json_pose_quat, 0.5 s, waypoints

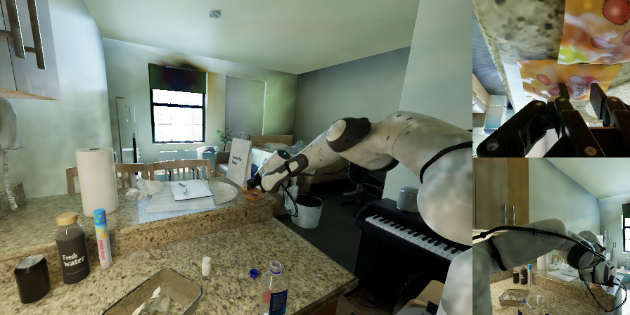R 880 -151 149, 70 3 -71, -6 100 -2, 30. Camera -10 465 540, 85 -49 -19, -49 -87 3
{"arm": {"position": [0.880, -0.151, 0.149], "rotation": [0.378, -0.030, 0.925, 0.002], "gripper": 0.030}}

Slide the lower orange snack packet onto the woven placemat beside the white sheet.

{"arm": {"position": [0.839, -0.182, 0.168], "rotation": [0.381, -0.022, 0.924, 0.007], "gripper": 0.000}}
